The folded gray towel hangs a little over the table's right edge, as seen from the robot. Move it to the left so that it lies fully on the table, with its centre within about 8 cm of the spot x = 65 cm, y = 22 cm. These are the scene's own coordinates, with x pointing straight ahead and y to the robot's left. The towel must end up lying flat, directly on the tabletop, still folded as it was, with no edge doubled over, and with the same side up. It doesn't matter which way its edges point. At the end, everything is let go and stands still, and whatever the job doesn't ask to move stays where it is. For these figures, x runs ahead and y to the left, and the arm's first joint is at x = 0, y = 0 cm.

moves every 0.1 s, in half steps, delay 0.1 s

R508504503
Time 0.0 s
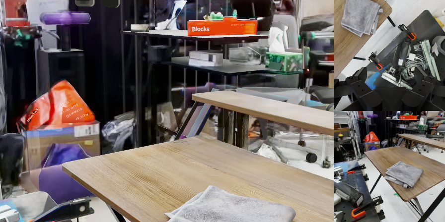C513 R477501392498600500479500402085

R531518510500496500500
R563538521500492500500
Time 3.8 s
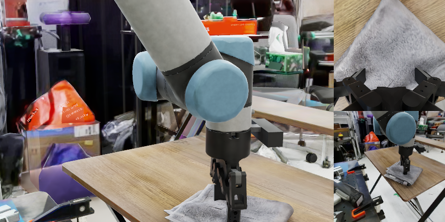C513 R524590428500600500512500401085

R496502532
R495502534
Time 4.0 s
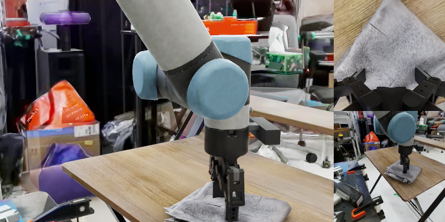C513 R523590431500600500512500401085

R496502528
R498502528
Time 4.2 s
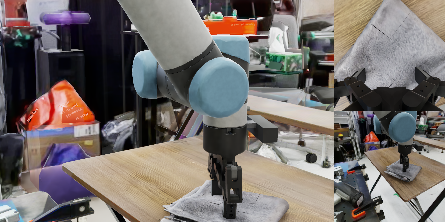C513 R523590433500600500512500401085

R496502528
R495502534
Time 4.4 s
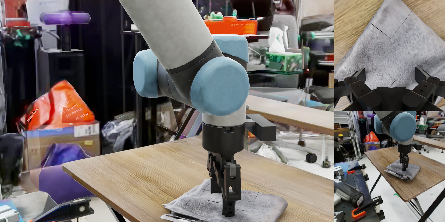C513 R523590436500600500512500401085

R495502534
R495502534
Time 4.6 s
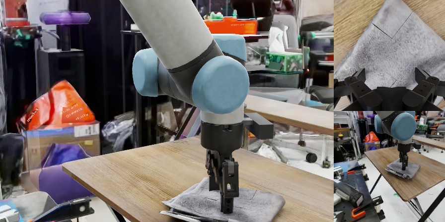C513 R523590439500600500512500401085

R496504532
R495504534
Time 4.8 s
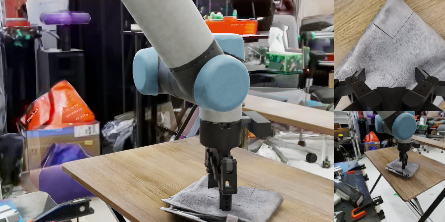C513 R522590442500600500512500401085

R496504528
R496502528
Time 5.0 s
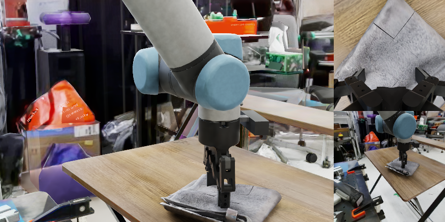C513 R522590445500600500512500401085

R496502528
R495502534
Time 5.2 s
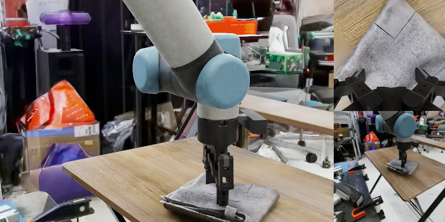C513 R522590447500600500512500401085

R495504534
R495504534
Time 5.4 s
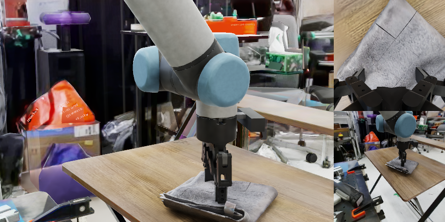C513 R521590450500600500512500401085

R495504534
R495502534
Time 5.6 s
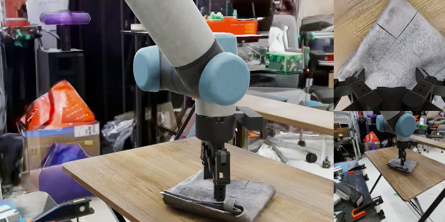C513 R521590453500600500512500401085

R496502526
R496502526
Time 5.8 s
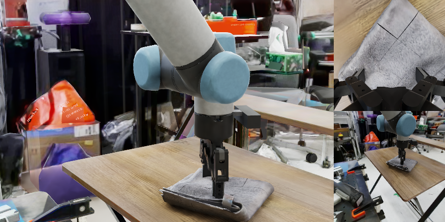C513 R521590456500600500512500401085

R496504528
R495504534
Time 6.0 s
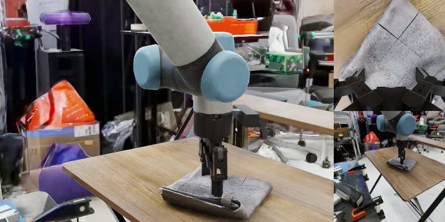C513 R520590458500600500512500401085

R495502534
R495502534
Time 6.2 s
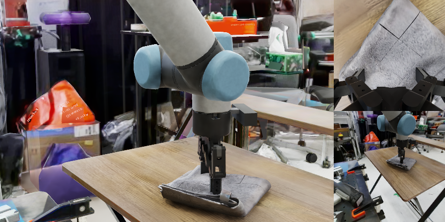C513 R520590461500600500512500401085

R495502534
R495504534
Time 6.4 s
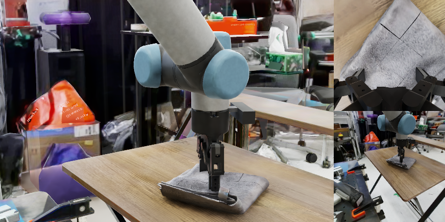C513 R520590464500600500512500401085

R496502528
R496504528
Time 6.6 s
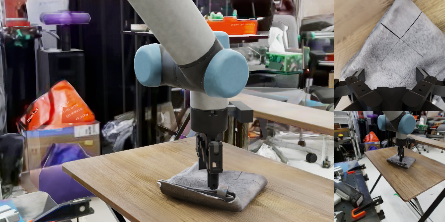C513 R520590467500600500512500401085

R496502528
R495504534
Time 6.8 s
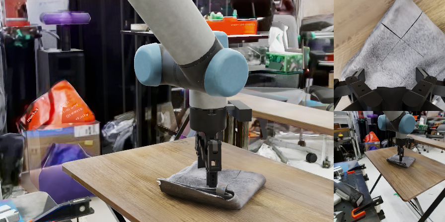C513 R519590469500600500512500401085

R495502534
R495504534
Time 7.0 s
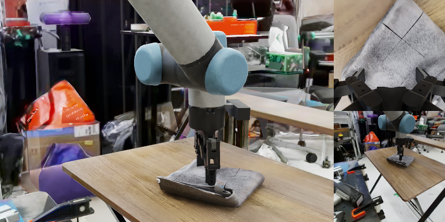C513 R519590472500600500512500401085

R496502532
R496504530
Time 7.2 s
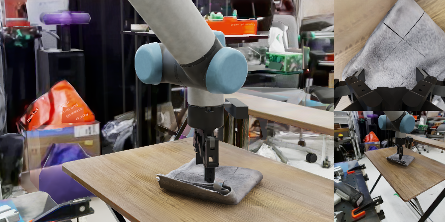C513 R519590475500600500512500401085

R496502528
R496496520
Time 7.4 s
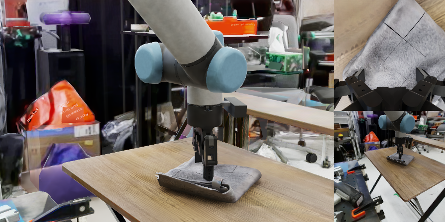C513 R518590478500600500512500401085

R497486514
R500476506
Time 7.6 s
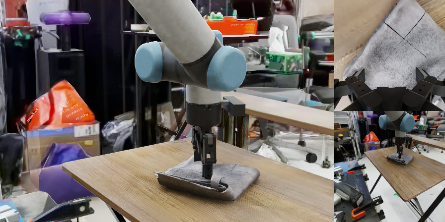C513 R518589479500600500512500401085

R502468504
R502464502
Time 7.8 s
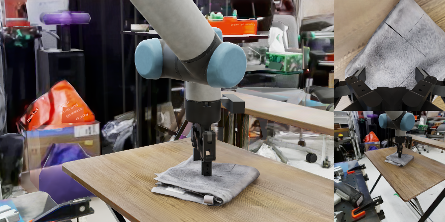C513 R518588480500600500512500401085

R502462502
R504460502
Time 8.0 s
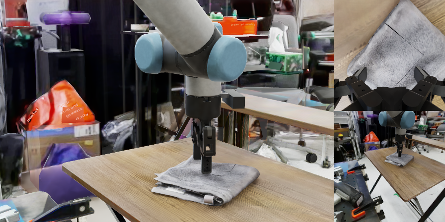C513 R517585479500600500512500401085

R504468504
R504480504
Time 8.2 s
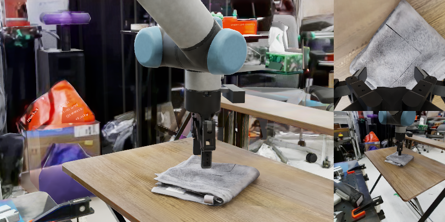C513 R517582479500600499512500401085

R504490502
R504490502
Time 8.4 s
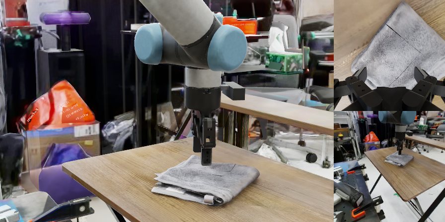C513 R517581480500600499512500401085

R504490502
R502494502
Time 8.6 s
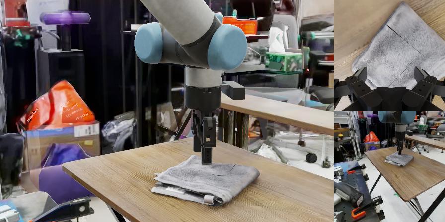C513 R518581480500600500512500401085

hold
hold
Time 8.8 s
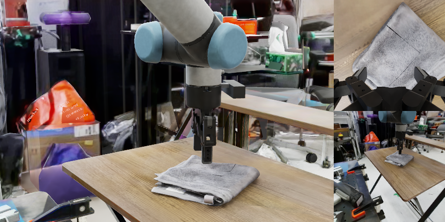C513 R518580480500600500512500401085

hold
R493462489
R469384466
R444320440
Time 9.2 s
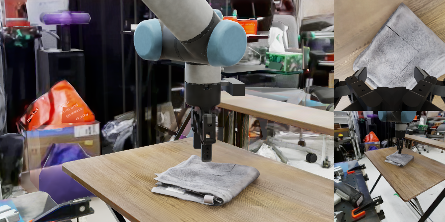C513 R517576479500600500512500401085

R442338439
R469418464
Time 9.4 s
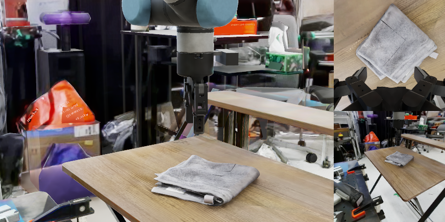C513 R511559474500600500512500401085

R491482487
R500504496
